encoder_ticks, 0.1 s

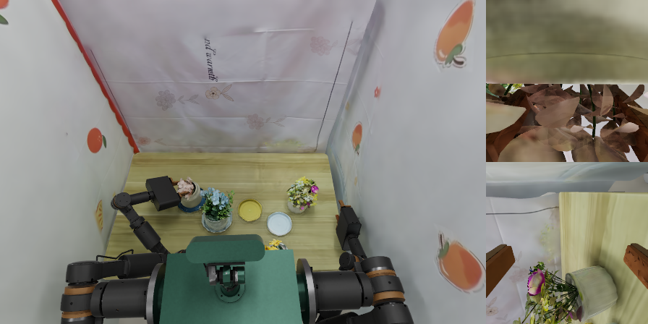R joints 84 -124 94 142 -7 -66 -120, 349 -428 118, 92 0 -39, -39 2 -92, 72. L joints -110 -125 72 -126 -26 113 -120, 477 213 131, 45 -78 -43, 87 50 0, 50. Camera -141 -43 1209, 57 0 -83, -3 -100 -2
3003,634,3112,3662,1971,1300,680,72,800,631,2872,616,1755,3335,682,50

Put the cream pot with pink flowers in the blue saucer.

2999,635,3115,3662,1975,1304,678,72,808,632,2870,622,1754,3327,689,9
